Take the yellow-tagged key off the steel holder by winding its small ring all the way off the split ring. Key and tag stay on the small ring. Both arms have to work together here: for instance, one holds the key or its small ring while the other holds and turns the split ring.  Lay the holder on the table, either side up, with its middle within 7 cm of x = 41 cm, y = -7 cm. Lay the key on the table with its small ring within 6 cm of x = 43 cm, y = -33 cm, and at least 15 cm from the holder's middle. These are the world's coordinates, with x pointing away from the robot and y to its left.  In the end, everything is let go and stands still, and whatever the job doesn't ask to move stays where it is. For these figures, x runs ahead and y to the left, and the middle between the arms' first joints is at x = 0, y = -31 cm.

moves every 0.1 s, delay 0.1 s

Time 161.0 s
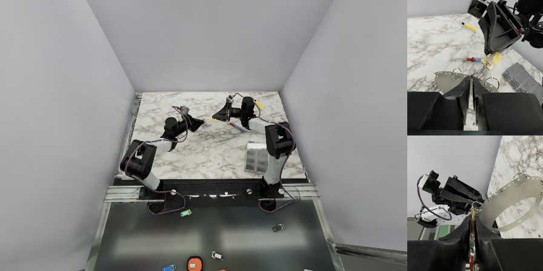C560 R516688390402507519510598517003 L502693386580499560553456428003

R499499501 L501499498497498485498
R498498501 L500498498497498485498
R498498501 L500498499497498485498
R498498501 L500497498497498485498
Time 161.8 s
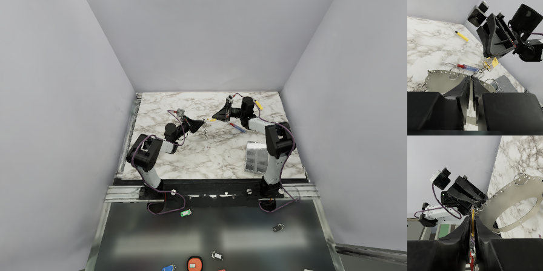C560 R515688391402507519511598516003 L502693387577486563544440433003

R499499500 L501498496498498487498
L502498496498499490498
L503499496499499493498
L504500495499500496498
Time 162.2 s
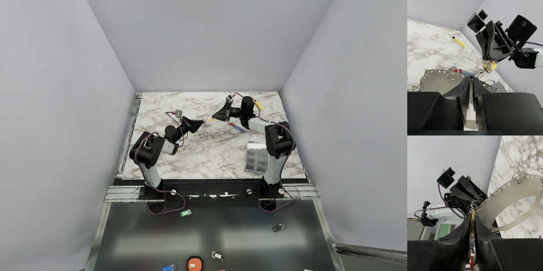C560 R515688391402507519511598516003 L501693387574481565540435436003

L504500495500500497498
L504500495
L504500494
L504500495
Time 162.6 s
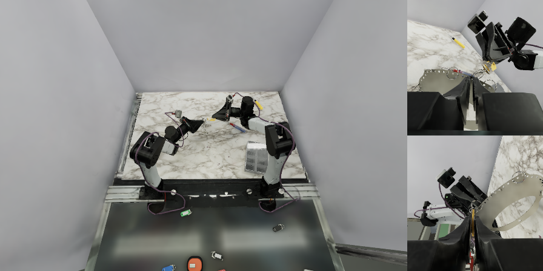C560 R515688391402507519510598517003 L501693387573480566539434436003

L503500496
L503500497
L502500497
L502500497
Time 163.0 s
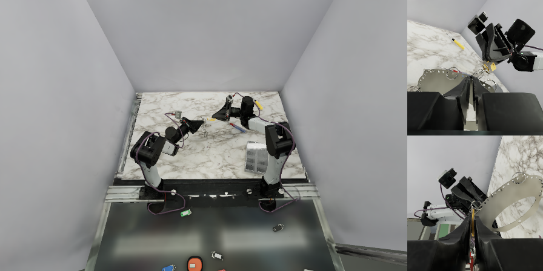C560 R515688391402507519510598517003 L501693387572479566539433437003

L502499497
L502499498
L502499498
L501499498
L501499498
L501499498
L501499499
hold
hold
L501499499
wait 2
R499499501
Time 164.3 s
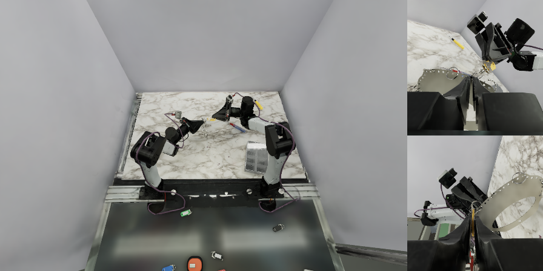C560 R515688391402507519510598517003 L501693387572479566538433437003

R498499502
R497498503
R496497505
R495497506 L500499500500500500514
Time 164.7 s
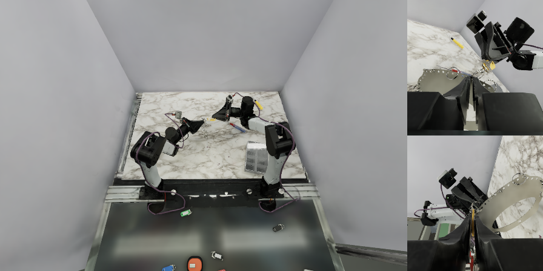C560 R515688391402507519510598517003 L501693386572479566538433436003

R494498506 L500499500500500500507
R495498504 L500500501500500500505
R495500503
R496501502
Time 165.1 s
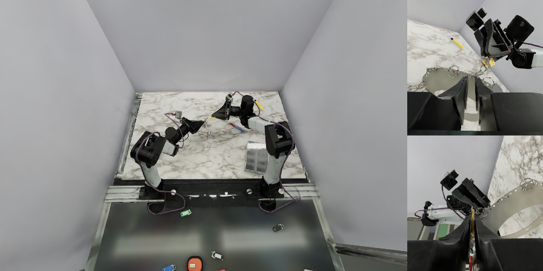C560 R515687392402506519510598518003 L501693386573479565538433436009

R496501502
R495500502 L499500500
R495500502 L498500499
R495500502 L497500498
